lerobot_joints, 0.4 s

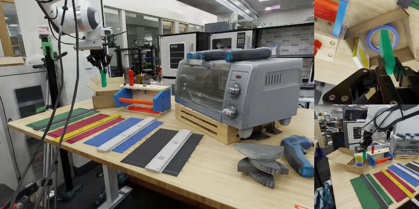R joints 20 39 12 -74 -13 130 13, 716 384 201, 28 12 -95, -35 94 1, 15. Camera -16 -410 305, 81 52 -28, 53 -85 -5
{"j1.pos": 19.9, "j2.pos": 38.8, "j3.pos": 12.2, "j4.pos": -74.1, "j5.pos": -12.6, "j6.pos": 130.2, "j7.pos": 13.2, "grip.pos": 18}

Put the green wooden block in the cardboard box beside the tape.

{"j1.pos": 25.0, "j2.pos": 55.8, "j3.pos": 9.1, "j4.pos": -52.1, "j5.pos": -14.7, "j6.pos": 128.2, "j7.pos": 15.6, "grip.pos": 0}
